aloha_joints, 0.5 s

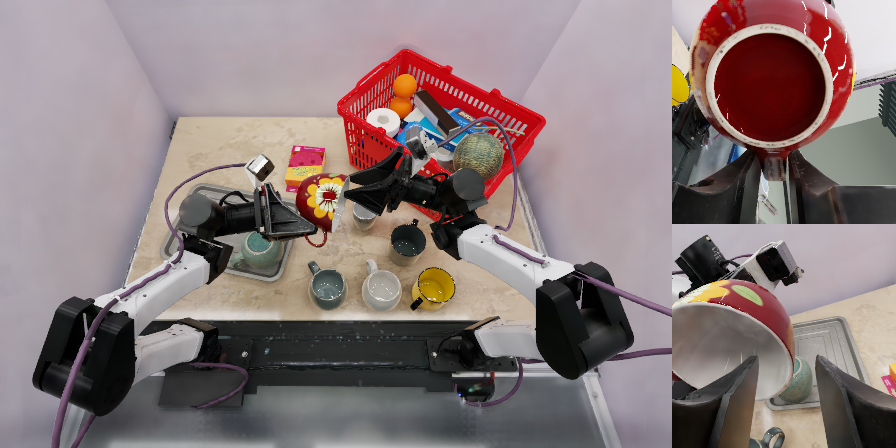R joints 24 78 41 58 -52 30, 274 -24 317, 22 96 20, 96 -17 -24, 46. L joints -19 68 28 57 63 -91, 190 60 302, 11 -99 12, -27 9 96, 20. Camera -108 11 855, 48 0 -88, 0 -100 0
[-0.337, 1.180, 0.491, 0.997, 1.098, -1.584, 0.23, 0.418, 1.360, 0.713, 1.004, -0.902, 0.523, 0.53]

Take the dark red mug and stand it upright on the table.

[-0.337, 1.180, 0.491, 0.995, 1.098, -1.584, 0.00, 0.473, 1.412, 0.751, 0.982, -0.848, 0.480, 0.53]
